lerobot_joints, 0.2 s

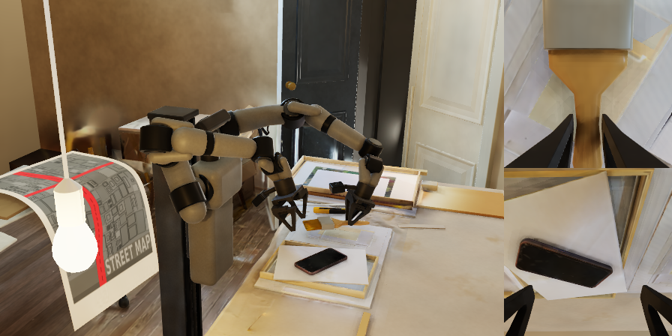R joints -127 63 -99 -123 -13 -35 -56, 351 -90 127, 36 0 -93, 0 100 0, 89. L joints -103 28 -111 -58 42 -54 -80, 456 131 51, -31 -18 -93, -51 86 0, 23. Torso joints 458. Base. Camera 806 -1521 834, -36 87 -34, 92 38 0
{"right_j1.pos": -127.1, "right_j2.pos": 63.1, "right_j3.pos": -98.7, "right_j4.pos": -123.1, "right_j5.pos": -13.5, "right_j6.pos": -34.7, "right_j7.pos": -55.9, "right_grip.pos": 99, "left_j1.pos": -103.3, "left_j2.pos": 28.2, "left_j3.pos": -110.7, "left_j4.pos": -57.6, "left_j5.pos": 42.4, "left_j6.pos": -54.0, "left_j7.pos": -80.0, "left_grip.pos": 26, "t1.pos": 458.1, "forward.pos": 0.0, "left.pos": 0.0, "turn_left.pos": 0.0}

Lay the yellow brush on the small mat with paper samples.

{"right_j1.pos": -127.0, "right_j2.pos": 63.1, "right_j3.pos": -98.7, "right_j4.pos": -123.1, "right_j5.pos": -13.3, "right_j6.pos": -34.9, "right_j7.pos": -56.0, "right_grip.pos": 100, "left_j1.pos": -100.5, "left_j2.pos": 28.3, "left_j3.pos": -110.7, "left_j4.pos": -56.5, "left_j5.pos": 42.4, "left_j6.pos": -54.9, "left_j7.pos": -80.0, "left_grip.pos": 0, "t1.pos": 458.1, "forward.pos": 0.0, "left.pos": 0.0, "turn_left.pos": 0.0}
